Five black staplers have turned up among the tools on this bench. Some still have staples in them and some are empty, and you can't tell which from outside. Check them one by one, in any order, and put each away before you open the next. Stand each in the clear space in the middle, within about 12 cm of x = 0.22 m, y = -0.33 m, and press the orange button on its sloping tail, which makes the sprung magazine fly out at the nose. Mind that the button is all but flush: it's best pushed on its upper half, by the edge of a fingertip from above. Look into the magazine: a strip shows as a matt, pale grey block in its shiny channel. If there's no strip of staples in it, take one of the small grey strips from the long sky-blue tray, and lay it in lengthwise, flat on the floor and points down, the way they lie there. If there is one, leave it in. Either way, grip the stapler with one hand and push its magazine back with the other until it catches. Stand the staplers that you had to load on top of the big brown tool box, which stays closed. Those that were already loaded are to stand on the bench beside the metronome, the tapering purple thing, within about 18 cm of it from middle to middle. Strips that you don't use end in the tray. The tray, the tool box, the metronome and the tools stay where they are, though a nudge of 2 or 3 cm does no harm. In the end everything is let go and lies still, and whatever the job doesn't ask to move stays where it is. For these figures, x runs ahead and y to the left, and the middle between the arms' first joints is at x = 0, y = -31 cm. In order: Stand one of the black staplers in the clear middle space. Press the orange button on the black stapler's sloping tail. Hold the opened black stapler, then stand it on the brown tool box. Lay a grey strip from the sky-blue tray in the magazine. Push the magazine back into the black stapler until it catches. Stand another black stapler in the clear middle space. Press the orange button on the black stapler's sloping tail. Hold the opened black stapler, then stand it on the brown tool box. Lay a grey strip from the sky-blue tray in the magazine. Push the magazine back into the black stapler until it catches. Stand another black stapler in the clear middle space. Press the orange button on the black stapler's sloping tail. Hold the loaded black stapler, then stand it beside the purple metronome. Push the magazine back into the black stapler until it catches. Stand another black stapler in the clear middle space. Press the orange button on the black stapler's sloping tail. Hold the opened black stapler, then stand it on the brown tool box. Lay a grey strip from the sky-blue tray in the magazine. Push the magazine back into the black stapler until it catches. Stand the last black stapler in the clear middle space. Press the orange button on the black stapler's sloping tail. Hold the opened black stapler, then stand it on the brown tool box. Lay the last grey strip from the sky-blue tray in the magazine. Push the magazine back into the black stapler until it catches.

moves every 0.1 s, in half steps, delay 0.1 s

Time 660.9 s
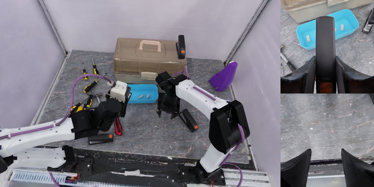C556 R536690343502599510598499483054 L483657349530535588594504466029

R531496512524484496500 L503420546505496490490
R529494514524482498500 L505424546505498492490
R529494514526482498500 L501430550505498492490
R535496512526480498500 L496420564505494492490
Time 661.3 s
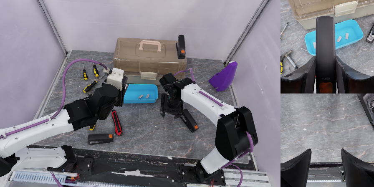C556 R541690343502598517600500491054 L480648356526536590596504471029

R529494512524484498500 L500424554507496489490
R527492516526482500500 L502424558507496489490
R527496516526482500500 L500432562507496489490
R533498512528480500500 L493428577507492489490
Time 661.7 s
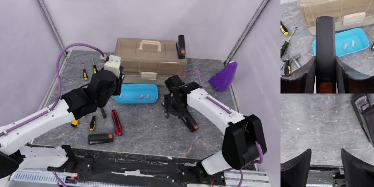C556 R545689342500597524600500499054 L477641365521537591597504476029

R525496514524484500500 L498434562509494489490
R523494514526482502500 L500436564509496489490
R523494516526480502500 L503436570509498489490
R527496512526478504500 L498434586511494489490
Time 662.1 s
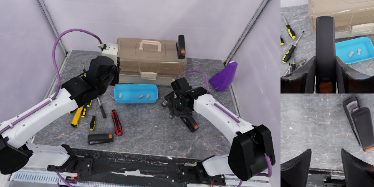C556 R550688342498595532600500507054 L473636374515538591598505482029

R519494513524482504500 L499440572511496489490
R515494515524480506500 L507450574511498489490
R515496515524478506500 L515454577511500489490
R521496513524476506500 L515452597513500489490
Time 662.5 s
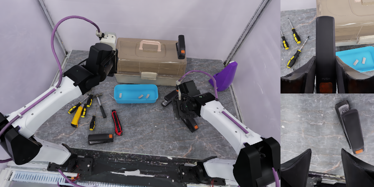C556 R555687341495592539599499515054 L471634385510539592599505487029

R513494515522480506500 L516456581515500489490
R511492515525478508500 L520460581515504489490
R511496515525476508500 L528460584517506487490
R519498511527474508500 L531454600519506485490
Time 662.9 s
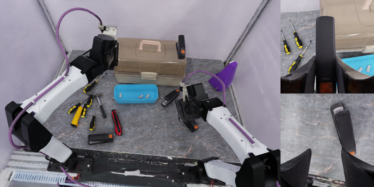C556 R559686341490589544597500523054 L470636396507542591599506489029

R511494513525478508500 L528456586521504487490
R509494515525476508500 L530458588521504487490
R509494517525474510500 L532454590523506486490
R517498515527474510500 L533448606525506484490
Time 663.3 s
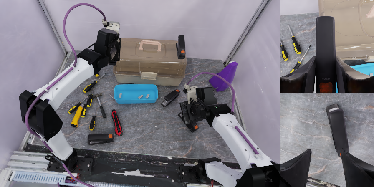C556 R563686340484586549595500530054 L471639407507544590599506489029

R509496513525476508500 L526450590525504484490
R505496514527474510500 L526470582523504486490
R503498516525474510500 L527480572523504486490
R507502514525476510500 L529478572525506486490
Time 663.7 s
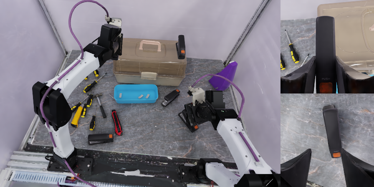C556 R567686340478582553593501537054 L472643418507544589599506489029

R505500514523478508500 L527476570527504484490
R495496514520480507500 L524464559527504486490
R493500517520482507500 L521470549523504486490
R493504517519484507500 L521478541519504489490
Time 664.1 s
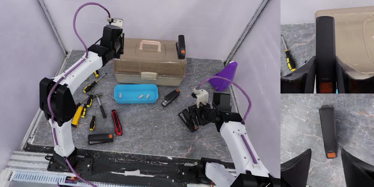C556 R570686340472579555590502543054 L474646425508541591599504489029

R495508514517486507500 L521484537517504491490
R495506514516488505500 L518488533517504491490
R495506514516488505500 L518490531515504491490
R495508512514490505500 L516496529514504493490
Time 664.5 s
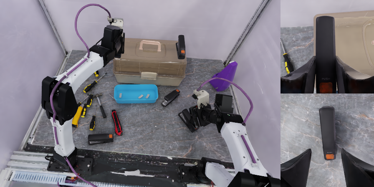C556 R570688340469577556588502547054 L474647427509539592599503489029

R497508512514490505500 L516504527512504493490
R495508514514490505500 L516508525512504493490
R493506515514492505500 L516504523512504493490
R491504513512492505500 L513504519510504495490
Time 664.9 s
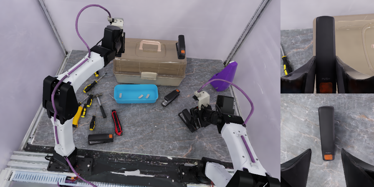C556 R571689340467576557587502549054 L475647429509537593599502490029

R491502513510494505500 L513502517508504495490
R493502513510496503500 L513504515508504495490
R493502513510496503500 L513504515508504495490
R495502510508496503500 L513502515508504495490
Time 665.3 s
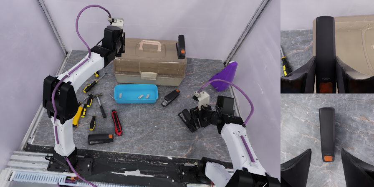C556 R571689340466574557587502550054 L475647429509536593599502490029

R495498510508498501500 L511502513508504495490
R499494510506498502500 L509500509506504496490
R498496506 L506500506
L504500502
